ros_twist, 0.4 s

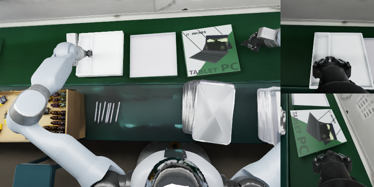R 657 -354 67, 31 36 -88, 94 -23 24, 0. L 621 458 89, 38 1 -93, 2 -100 0, 12. Camera 135 5 1192, 23 15 -96, 3 -99 -14

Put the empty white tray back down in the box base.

right_twist: {linear: {x: 0.000, y: 0.000, z: 0.000}, angular: {x: 0.00, y: 0.00, z: 0.00}}
right_gripper: {position: 0.000}
left_twist: {linear: {x: -0.011, y: -0.137, z: -0.006}, angular: {x: 0.00, y: -0.01, z: 0.02}}
left_gripper: {position: 0.000}
